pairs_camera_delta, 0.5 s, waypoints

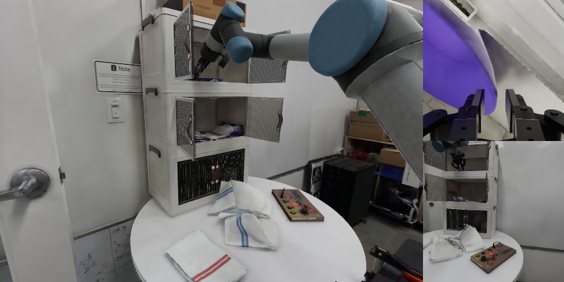R -66 -282 882, -48 49 72, -34 66 -67, 20. Camera 538, 1 -97 -23

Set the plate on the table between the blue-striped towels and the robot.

position x=-12 y=+8 z=+13 rotation rx=+0.1 ry=+0.0 rz=+0.1 grip=-1
